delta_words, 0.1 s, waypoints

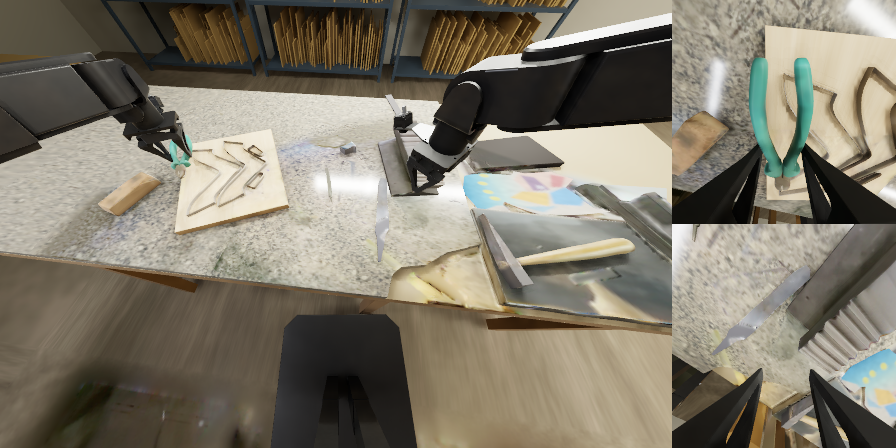R 185 297 275, 0 100 1, 74 -1 67, 51. L -420 341 410, 0 100 -1, 93 0 36, 44. Base. Camera 406, 0 87 50, 100 0 0

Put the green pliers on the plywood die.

R left 38 up 6 away 21 tipaway 1 cw 7 close 4 L right 32 down 5 away 20 cw 12 close 44 B500500501
